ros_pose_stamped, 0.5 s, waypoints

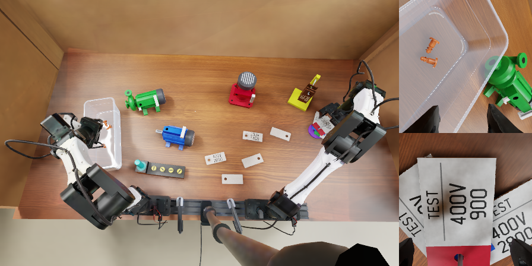R 361 -516 50, -3 3 -100, -85 -53 1, 79. L 281 439 149, 66 1 -75, 68 -44 59, 37. Camera -37 23 930, 36 2 -93, 4 -100 -1
right_pose: {position: {x: 0.3613, y: -0.5164, z: 0.0495}, orientation: {x: -0.875, y: 0.484, z: 0.020, w: 0.008}}
right_gripper: {position: 0.0788}
left_pose: {position: {x: 0.2812, y: 0.4387, z: 0.1487}, orientation: {x: 0.793, y: 0.498, z: 0.301, w: 0.181}}
left_gripper: {position: 0.0369}

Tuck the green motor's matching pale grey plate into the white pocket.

right_pose: {position: {x: 0.3682, y: -0.5211, z: 0.0901}, orientation: {x: -0.875, y: 0.484, z: 0.004, w: 0.004}}
right_gripper: {position: 0.0798}
left_pose: {position: {x: 0.2503, y: 0.3577, z: 0.1616}, orientation: {x: 0.900, y: 0.296, z: 0.277, w: 0.163}}
left_gripper: {position: 0.0454}
